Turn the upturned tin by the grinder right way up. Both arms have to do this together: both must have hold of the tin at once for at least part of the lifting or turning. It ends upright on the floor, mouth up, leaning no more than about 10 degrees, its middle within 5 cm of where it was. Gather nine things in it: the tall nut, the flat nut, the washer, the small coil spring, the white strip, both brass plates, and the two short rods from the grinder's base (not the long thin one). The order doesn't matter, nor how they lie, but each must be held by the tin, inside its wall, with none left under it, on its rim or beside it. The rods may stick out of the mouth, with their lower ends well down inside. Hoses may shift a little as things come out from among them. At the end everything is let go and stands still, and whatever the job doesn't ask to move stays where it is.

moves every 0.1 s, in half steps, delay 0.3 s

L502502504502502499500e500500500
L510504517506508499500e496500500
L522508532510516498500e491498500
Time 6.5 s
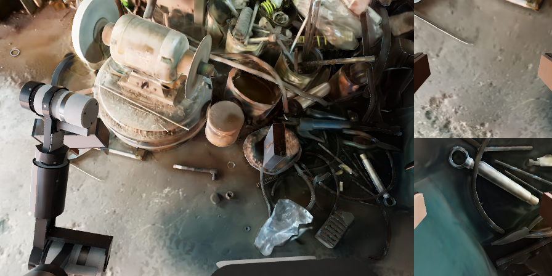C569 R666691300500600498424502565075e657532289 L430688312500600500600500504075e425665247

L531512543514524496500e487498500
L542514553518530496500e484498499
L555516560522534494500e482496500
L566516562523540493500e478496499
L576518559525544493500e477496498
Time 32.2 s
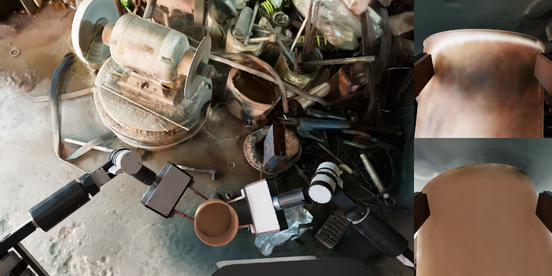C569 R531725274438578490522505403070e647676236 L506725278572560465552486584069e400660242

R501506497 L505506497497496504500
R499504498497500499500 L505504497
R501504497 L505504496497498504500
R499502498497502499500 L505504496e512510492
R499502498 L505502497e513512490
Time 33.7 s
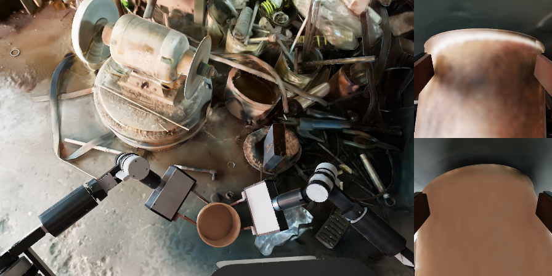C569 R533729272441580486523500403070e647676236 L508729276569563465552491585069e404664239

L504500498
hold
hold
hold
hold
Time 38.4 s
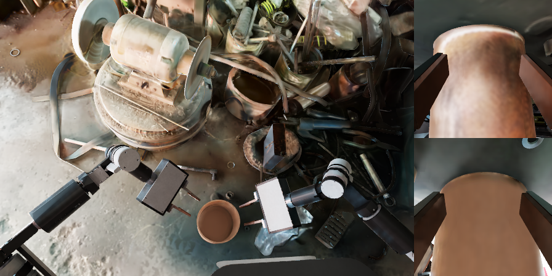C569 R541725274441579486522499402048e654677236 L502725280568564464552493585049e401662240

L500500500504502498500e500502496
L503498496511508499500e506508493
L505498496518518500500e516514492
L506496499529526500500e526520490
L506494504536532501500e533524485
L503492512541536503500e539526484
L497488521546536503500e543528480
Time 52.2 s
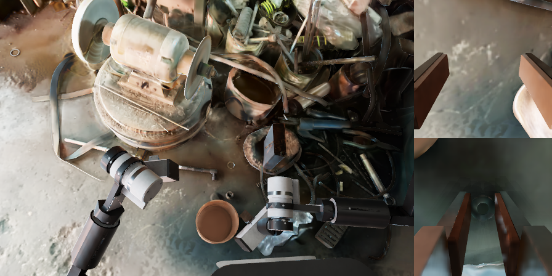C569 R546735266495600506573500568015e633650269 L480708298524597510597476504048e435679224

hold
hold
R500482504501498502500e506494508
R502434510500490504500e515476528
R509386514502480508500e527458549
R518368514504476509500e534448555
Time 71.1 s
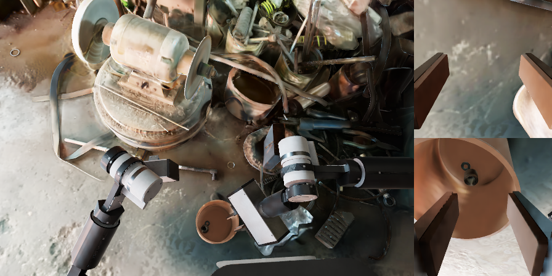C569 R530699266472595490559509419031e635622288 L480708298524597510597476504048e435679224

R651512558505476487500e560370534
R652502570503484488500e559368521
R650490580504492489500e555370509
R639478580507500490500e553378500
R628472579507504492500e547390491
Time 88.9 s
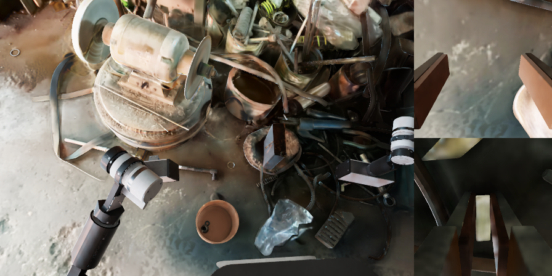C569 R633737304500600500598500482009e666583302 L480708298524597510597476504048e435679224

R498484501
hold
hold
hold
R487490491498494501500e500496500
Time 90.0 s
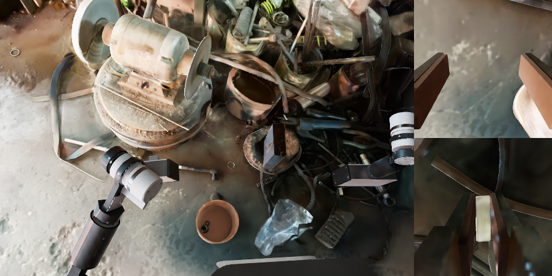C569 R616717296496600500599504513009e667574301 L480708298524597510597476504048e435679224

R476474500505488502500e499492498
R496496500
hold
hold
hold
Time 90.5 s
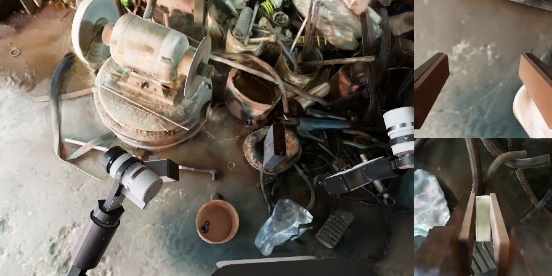C569 R602702295490599507592506538009e668569301 L480708298524597510597476504048e435679224

R493500499501496502500e498504501
R469504495503486501500e488518503
R436510486504474503500e471540505
R408512477504462505500e459556506
R386510469507454506500e448568502
R367504461508450507500e442580499
R357498454509448509500e437588492
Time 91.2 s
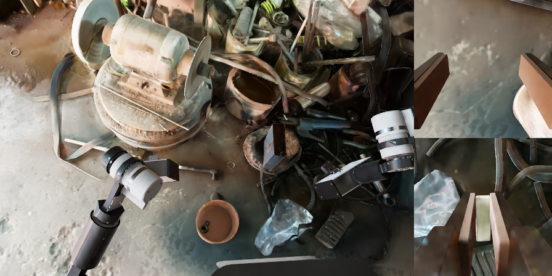C569 R589704293487599508583506556009e662577301 L480708298524597510597476504048e435679224

R353494450507448510500e433590485
R353486445507450510500e429592476
R363478447510456511500e431588471
R374474448507462510500e435580464
R392474453506468508500e438572463
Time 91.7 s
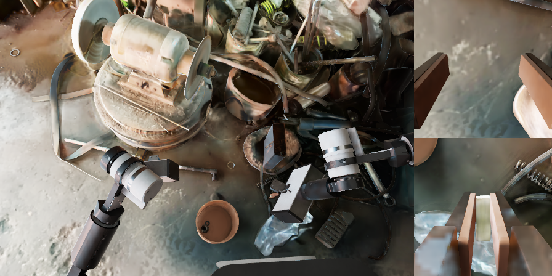C569 R551702282475597508545504589009e645599298 L480708298524597510597476504048e435679224

R411474460505472506500e447560463
R430476469503478505500e456546468
R451482476502486504500e468532475
R474490486501492502500e482520484
R489498494e493508494
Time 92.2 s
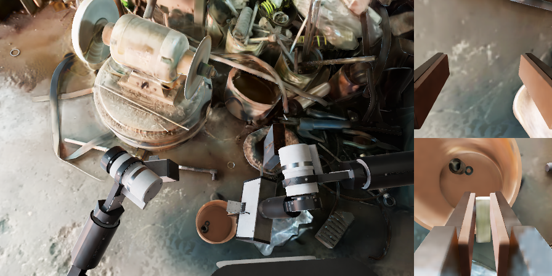C569 R525696272467594505518500598009e631616290 L480708298524597510597476504048e435679224

hold
hold
hold
hold
R492516502e494512492
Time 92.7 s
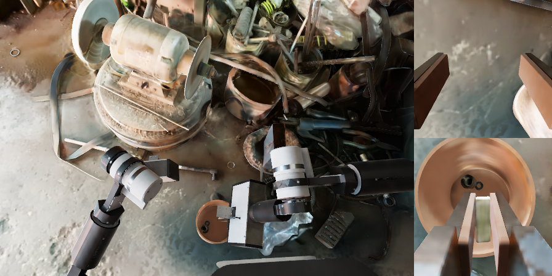C569 R520694270466594504512500599009e626621286 L480708298524597510597476504048e435679224

R473556508e480542472
R461600507499502498500e466572447
R465626496497502495500e461582432
R477622484497500495500e466572432
R492582482e479544455
R499530489e492516482
R501504497
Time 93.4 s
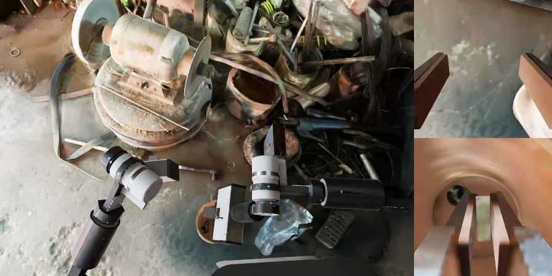C569 R512720271468595504513500599009e620634276 L480708298524597510597476504048e435679224

hold
hold
hold
R500500500499500498514
R500500500499500498509
hold
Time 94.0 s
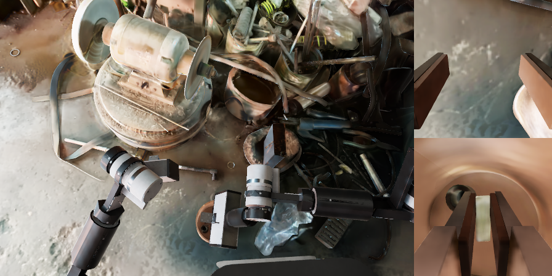C569 R512724269468595504513500599009e619639271 L480708298524597510597476504048e435679224

hold
hold
hold
hold
hold
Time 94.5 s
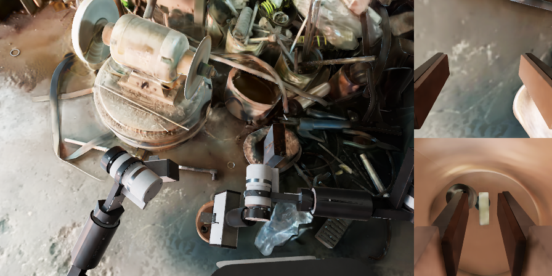C569 R512724269469595503513501599019e619639272 L480708298524597510597476504048e435679224

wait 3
R502486499e504498503
R508448498497498499500e512494512
R517404499e524488522
R528376507e531486528
R534372515e531484529
R534390517504502503500e527484525
R524430513e519490517
R508476507e507496506
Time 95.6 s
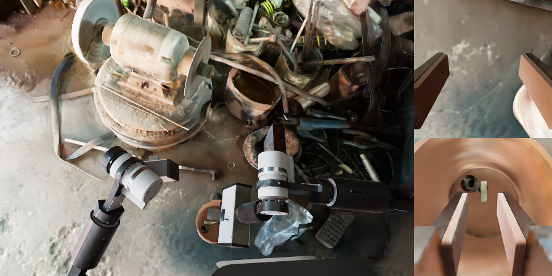C569 R517702269470595502512502599019e623636276 L480708298524597510597476504048e435679224

R501496502
hold
hold
hold
R501498502498502501500e501506497
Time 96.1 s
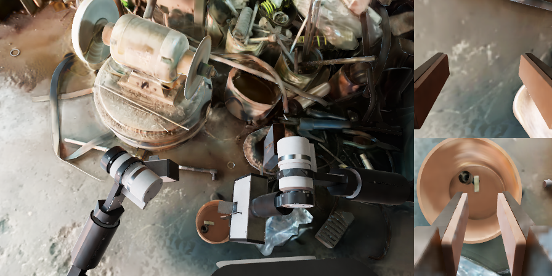C569 R521689271469595504512500599019e626635278 L480708298524597510597476504048e435679224

R501488502497510504500e506520489
R502478508495520509500e509540476
R508472518490530511500e513558463
R522470534488542512500e516570450
R542474553486554513500e520578440
R571488566483564510500e524582429
R604508575481572507500e527580421
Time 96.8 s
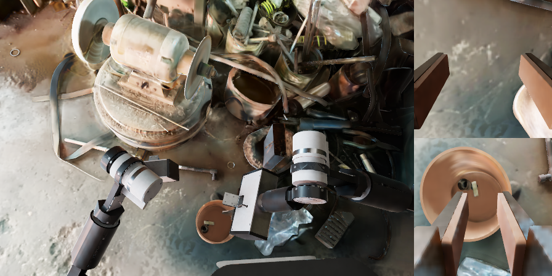C569 R524683276463593506535508593019e629646270 L480708298524597510597476504048e435679224

R634526574478578501500e528576414
R661546566478582495500e527568412
R679560547478582490500e529562411
R685568522479578488500e528552414
R676564499480570485500e527542421
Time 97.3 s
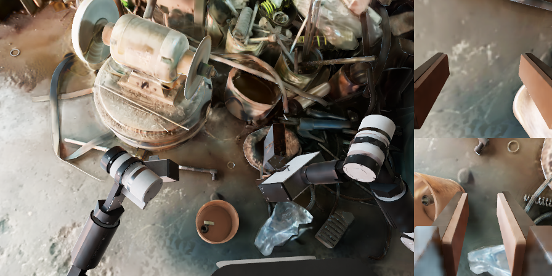C569 R551685294467593515583521552019e635665252 L480708298524597510597476504048e435679224

R651554482482560486500e523532436
R613542478486544489500e518522449
R568526484492524493500e509512472
R525508493496510497500e503504488
R507502497
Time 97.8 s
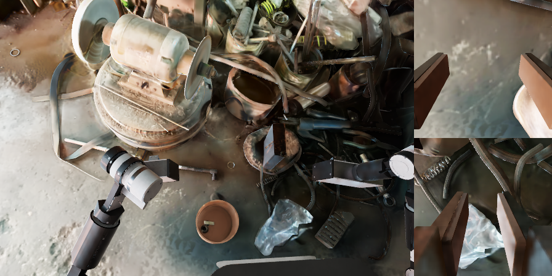C569 R598701296490599512598512483019e642677233 L480708298524597510597476504048e435679224

hold
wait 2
R507506506500506500500e504500500
R521518517497520499500e509500505
R542532529493538499500e514500511
R559544541488552499500e519500517
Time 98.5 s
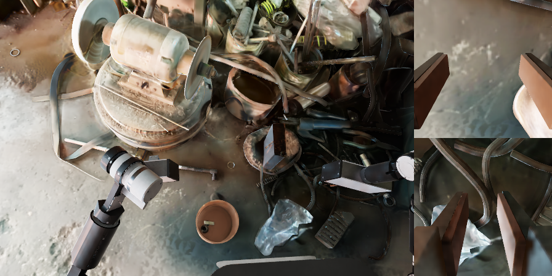C569 R602702296492599512597511478019e643678230 L480708298524597510597476504048e435679224

R570550545488562497500e524498522
R576550544489566496500e525498521
R576548540490564498500e525498519
R568540532493556499500e524498518
R553530524495542498500e518498516
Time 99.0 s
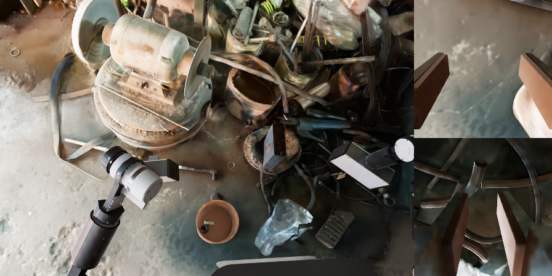C569 R618714307498600505572505431019e648678234 L480708298524597510597476504048e435679224

R533518513495526498500e510498511
R513506505497508499500e503498505
hold
hold
hold
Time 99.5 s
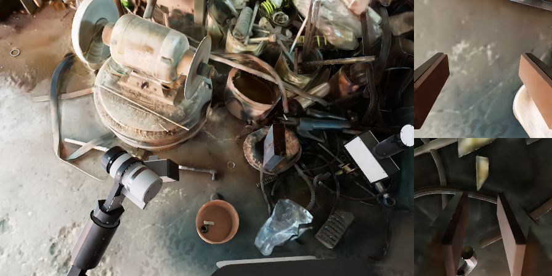C569 R629721312500600500545500411019e652677237 L480708298524597510597476504048e435679224

hold
R503512501500500500505
R504522503500500500505
R504524500
R504524500
R505524502
R505524502
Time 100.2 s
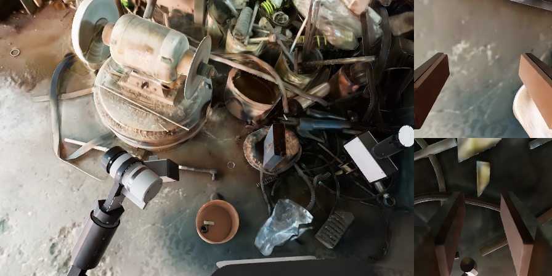C569 R630725313500600500545500411023e652677237 L480708298524597510597476504048e435679224

R503524501
R503524501
R503524501
R502522499
R502512499
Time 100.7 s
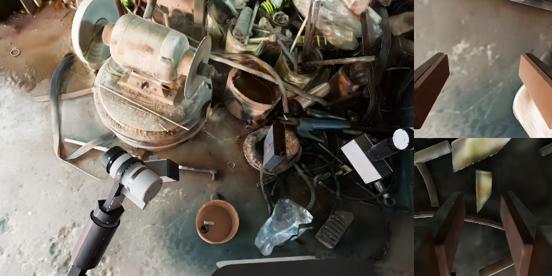C569 R631732313500600500545500411023e653678235 L480708298524597510597476504048e435679224

R500512500
R500516500
R499514498
R499508498
R500506500
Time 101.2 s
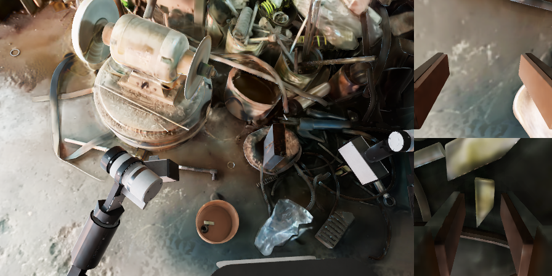C569 R632736314500600500545500411023e653678235 L480708298524597510597476504048e435679224

R500506500
R500504500
R500502500500500500495
R500500500500500500495
R500500500500500500492
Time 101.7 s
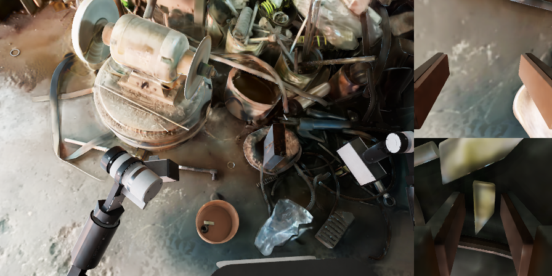C569 R632738314500600500545500411023e653679234 L480708298524597510597476504048e435679224

R500500500500500500492
R500500500500500500493
R500500500500500500495
R500500500500500500495
R500500500500500500495
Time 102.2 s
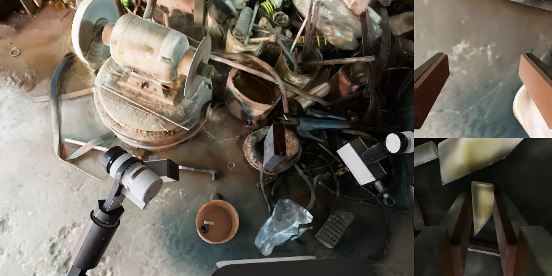C569 R632738314500600500545500411013e653679234 L480708298524597510597476504048e435679224

R500500500500500500495
R503498501500500500506
R508496503
R508488503
R504480503
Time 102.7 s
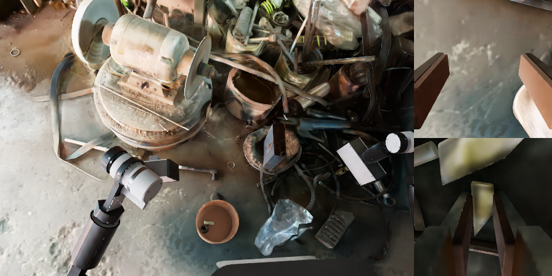C569 R632738314500600500545500411012e653678234 L480708298524597510597476504048e435679224

R501476502
R501474502
R501482502
R501494502
hold
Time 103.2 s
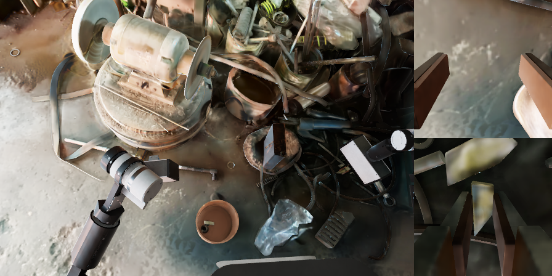C569 R633733314500600500545500411012e654678235 L480708298524597510597476504048e435679224

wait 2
R496492502501494502500e503500501
R484472503505476502500e511500504
R470448503510456502500e523498507
R462432498512440503500e530496512
R457426489512430503500e535496513
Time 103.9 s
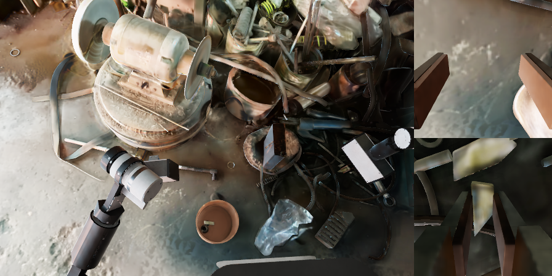C569 R632730314499600501550501413012e655678236 L480708298524597510597476504048e435679224

R459430477512428501500e535494513
R465440472511434499500e532494512
R474454472511448499500e526496508
R485474483506468499500e517498503
R495492494502488499500e506498504
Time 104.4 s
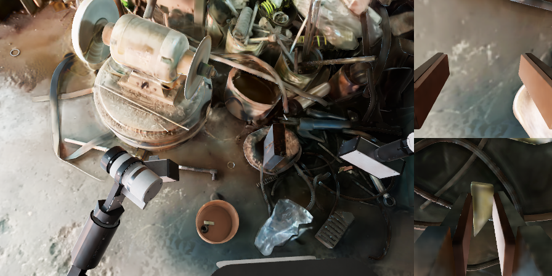C569 R621712310493599509591510459012e662677239 L480708298524597510597476504048e435679224

hold
hold
hold
hold
R479496499499494503500e492498506
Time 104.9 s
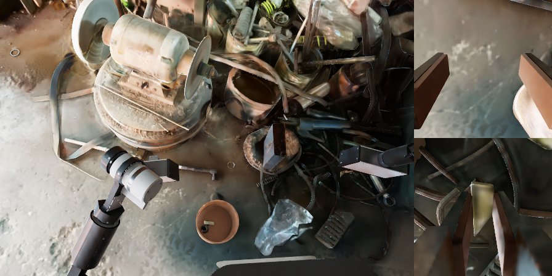C569 R618707307492599512597511479012e665676241 L480708298524597510597476504048e435679224

R425484495501474506500e467492520
R360464488502448510500e437482536
R309442475507426514500e413468550
R279422458511410515500e400456556
R273410434517402512500e388442559
R283404414522398510500e388434553
R309408399527400505500e391426545
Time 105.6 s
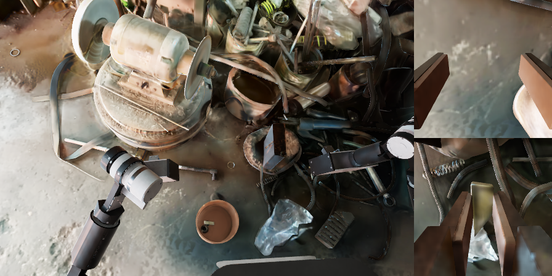C569 R584697303478597508595519526012e651670249 L480708298524597510597476504048e435679224

R343418397527410501500e402426537
R382436408525424497500e417432526
R420456429521442497500e439446515
R455476457513466499500e467468509
R484492485504490500500e488488503
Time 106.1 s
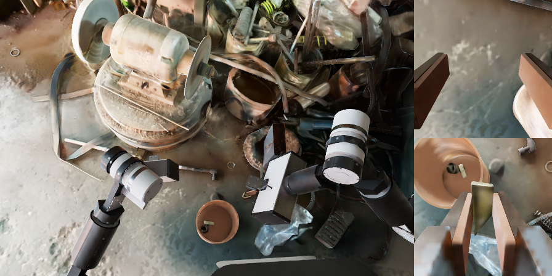C569 R533675278469595503533508594012e623653261 L480708298524597510597476504048e435679224

hold
hold
hold
hold
R496510500e500500500
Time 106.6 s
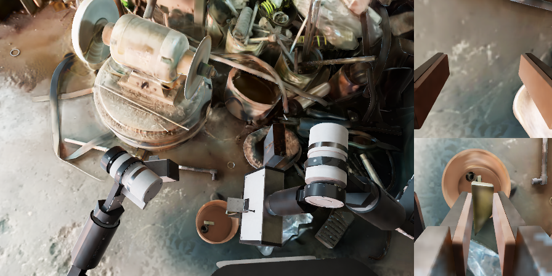C569 R524670270469595504513500599012e616647263 L480708298524597510597476504048e435679224

R479540499500498500500e500504496
R463580497497498499500e502510490
R458612495e505514487
R459634493e506518484
R468646493e508518483
R482646495e508518485
R494630496e507516486
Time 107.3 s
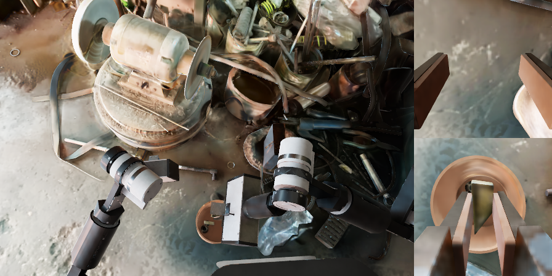C569 R515690270468595503512501599012e617649261 L480708298524597510597476504048e435679224

R503602496502500499500e506512489
R505560497e504508494
R504522498e499502498
hold
hold
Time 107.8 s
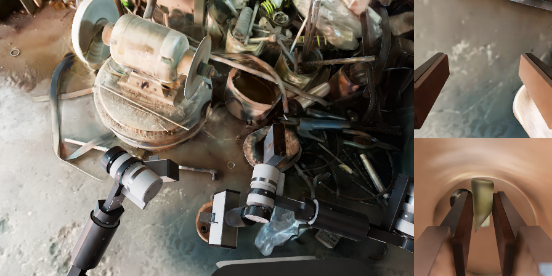C569 R511723269468595503512501599012e619653257 L480708298524597510597476504048e435679224

hold
hold
R500500500500500500514
R500500500500500500509
hold
hold
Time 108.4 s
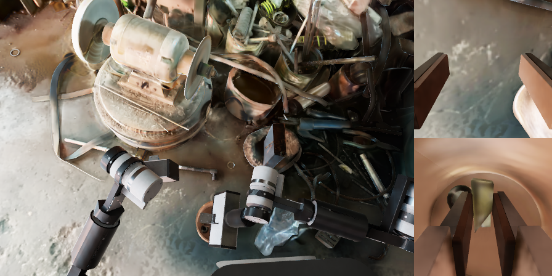C569 R512725269469595503512501599021e619653257 L480708298524597510597476504048e435679224

hold
hold
hold
hold
hold
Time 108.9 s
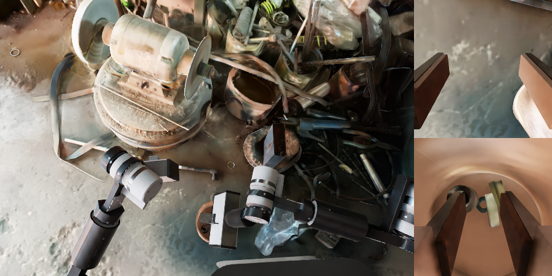C569 R512725269469595503512501599022e619653258 L480708298524597510597476504048e435679224

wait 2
R501482502e501496506
R509438505e508488521
R520394506500502500500e514480535
R530376503e519476540
R534388502e517478536
R525428502e512484525
R510474502e504492509
R501496502
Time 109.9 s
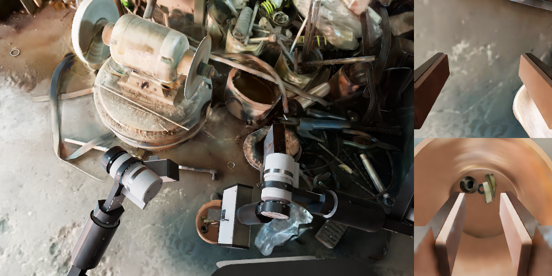C569 R517702269469595503513501599022e622649264 L480708298524597510597476504048e435679224

hold
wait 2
R512500507499502498500e506506499
R549500530496508497500e528524494
R595502557493518494500e557546484
R643510579490528489500e576558473
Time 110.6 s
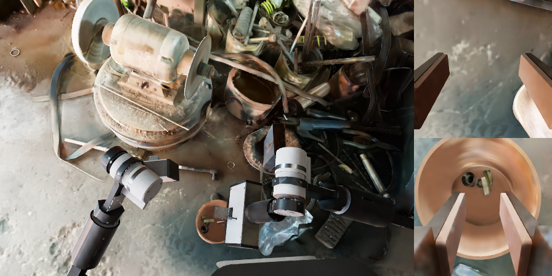C569 R520696269469595503513501599022e625649266 L480708298524597510597476504048e435679224

R686520585491534485500e592564466
R716526580492538482500e601564457
R728528563492538479500e600556453
R720524540493536477500e592544455
R677516519495528480500e572530464
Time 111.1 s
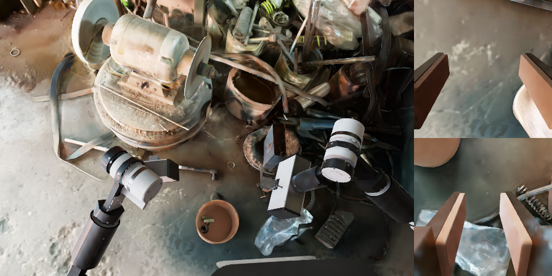C569 R558698288480598503536505593022e642661260 L480708298524597510597476504048e435679224

R605510508497516488500e544516477
R537504503498506496500e515506491
R506502499
hold
hold
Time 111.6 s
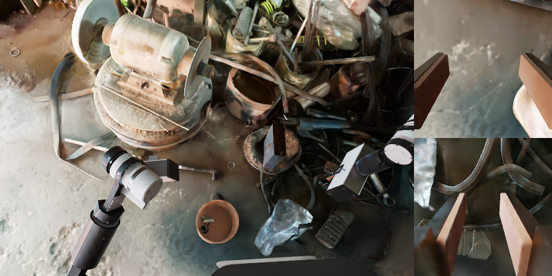C569 R602702296497600501559501581022e662670251 L480708298524597510597476504048e435679224

hold
R540528528499502498500e533500500
R639586589496506497500e603496498
R727614626497510495500e650488496
R701582594499510494500e621482494
R591530535498506496500e549490497
R517504503
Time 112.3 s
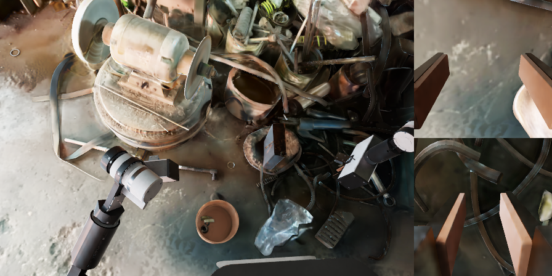C569 R622714309498600500560501580022e672670251 L480708298524597510597476504048e435679224

hold
hold
hold
R498510501500500500509
R496520502500500500509
R495524503
